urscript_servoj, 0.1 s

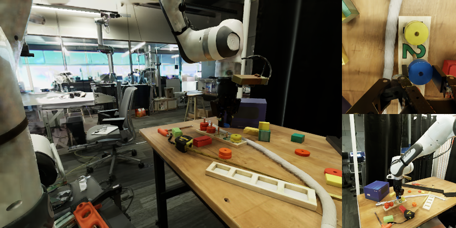R joints 0 21 3 -113 -1 132 -78, 606 35 67, -2 0 -100, -99 15 2, 36. Camera 63 -302 246, 62 75 -22, 76 -65 -3
servoj([0.0030, 0.3672, 0.0569, -1.9644, -0.0105, 2.2986, -1.3574])
rq_move(145)

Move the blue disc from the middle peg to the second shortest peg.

servoj([-0.0103, 0.3519, 0.0558, -2.0125, -0.0109, 2.3535, -1.3881])
rq_move(255)
